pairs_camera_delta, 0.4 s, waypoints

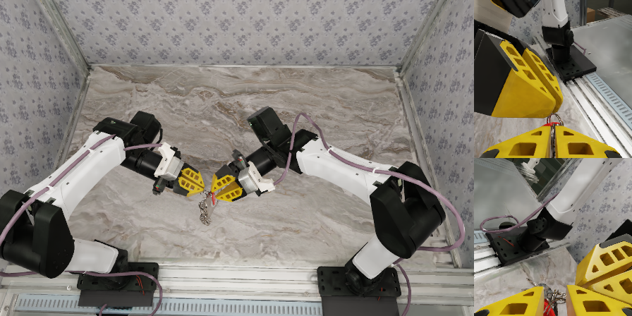R -44 75 751, -83 55 -10, -51 -81 -29, 14. L -80 65 751, 91 42 5, -37 85 -37, 1. Camera 925, -1 -50 -87

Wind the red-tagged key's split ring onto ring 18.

R: position x=+10 y=-3 z=-1 rotation rx=+9.6 ry=+15.8 rz=+5.5 grip=-1 | L: position x=-2 y=+2 z=-1 rotation rx=-1.2 ry=-0.5 rz=+0.2 grip=-1
